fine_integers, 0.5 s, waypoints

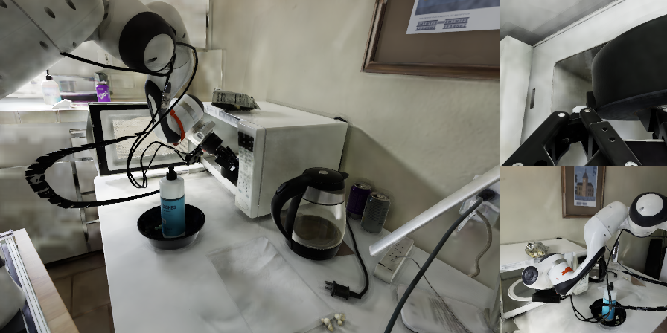R 718 103 103, 42 -66 -62, 84 54 -2, 45. Camera 70 -513 465, 70 61 -36, 67 -74 7
71766,10341,10296,10901,20300,-5486,4474

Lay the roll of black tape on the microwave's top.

71677,10151,12290,10821,20045,-5406,553
